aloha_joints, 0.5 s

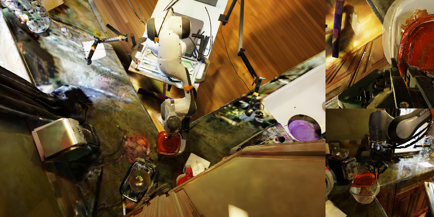R joints 4 1 19 -125 -2 126 99, 495 201 139, 0 -2 -100, 97 25 0, 9. Camera 650 207 1396, -21 -8 -97, -34 94 0
[0.062, 0.012, 0.333, -2.184, -0.037, 2.205, 1.732, 0.11]

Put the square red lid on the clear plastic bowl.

[0.086, -0.019, 0.358, -2.215, 0.001, 2.206, 1.782, 0.00]
